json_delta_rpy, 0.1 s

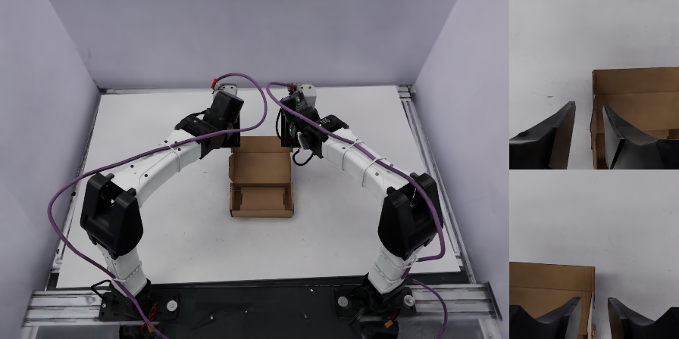R 410 -113 179, 71 3 -70, 2 -100 -3, 28. L 415 74 180, 72 -7 -69, -6 -100 4, 29. Camera -176 -4 969, 52 0 -85, -2 -100 -1

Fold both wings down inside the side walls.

{}
